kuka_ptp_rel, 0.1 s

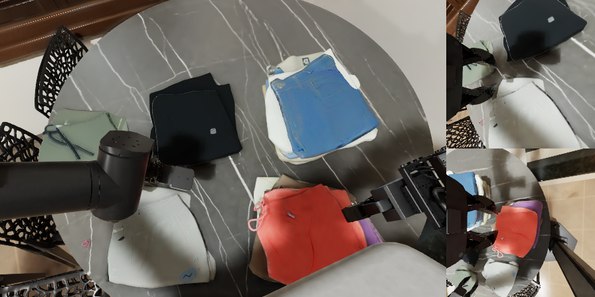R joints -151 -75 149 -137 18 -47 60, 266 -227 246, 9 12 -99, -28 96 9, 45. L joints -108 41 -136 -119 27 57 -32, 449 259 84, 23 18 -96, -94 31 -17, 46. Camera 164 62 844, 41 -5 -91, -12 -99 0

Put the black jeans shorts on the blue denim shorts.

R: GRIP(45.8)
L: PTP_REL {A1 3.83, A2 -2.02, A3 4.97, A4 4.46, A5 -0.70, A6 0.70, A7 -2.47}
L: GRIP(45.8)
